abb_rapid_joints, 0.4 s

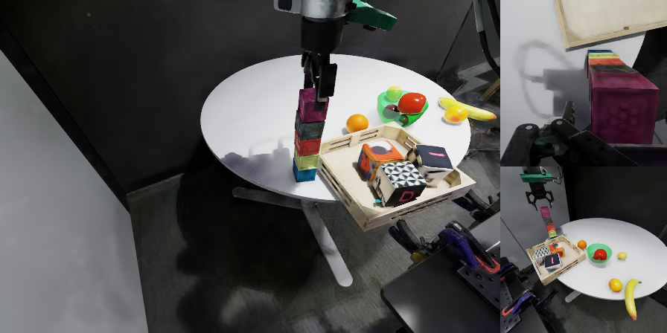R joints -5 12 28 -119 -7 130 -41, 531 223 255, 0 0 -100, -93 36 0, 88. Camera 144 540 546, 66 -25 -71, -43 -90 -8
MoveAbsJ [-4.6,12.1,28.2,-119.3,-7.1,130.4,-40.9], vmax, fine, tool0;
g_MoveTo 87.6;

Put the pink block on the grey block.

MoveAbsJ [-5.7,4.2,28.8,-118.4,-2.1,122.7,-44.3], vmax, fine, tool0;
g_MoveTo 88.0;
